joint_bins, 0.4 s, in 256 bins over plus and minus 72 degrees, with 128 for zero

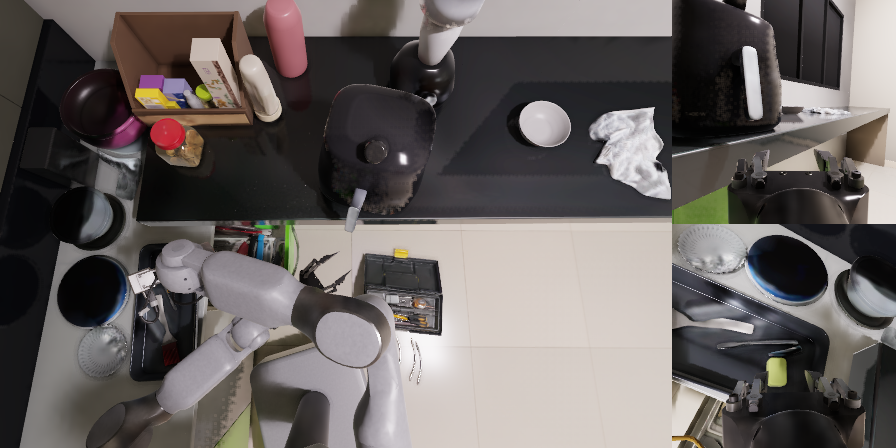R joints 41 83 -81 67 58 -30 -38, 591 192 2, 20 48 -85, 96 9 28, 46. L joints 14 -67 47 -92 -53 -6 5, 479 -255 5, 33 -94 2, -94 -33 5, 57. Camera 398 -214 863, 21 -6 -98, -28 -96 0

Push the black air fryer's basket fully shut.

done
